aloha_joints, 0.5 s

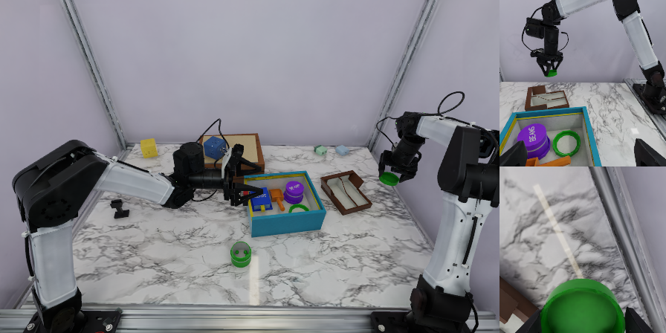R joints -12 123 104 -60 3 12, 446 -507 90, 17 -9 -98, -42 -91 1, 61. L joints -41 111 60 49 48 1, 293 -27 212, 1 -100 -3, -100 -1 1, 88. Camera -180 1 658, 76 -1 -64, 0 -100 1
[-0.718, 1.933, 1.046, 0.847, 0.839, 0.012, 0.93, -0.213, 2.142, 1.811, -1.050, 0.049, 0.211, 0.64]

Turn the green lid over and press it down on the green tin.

[-0.725, 1.933, 1.059, 0.874, 0.840, -0.009, 0.94, -0.129, 2.137, 2.135, -1.391, 0.065, 0.316, 0.52]
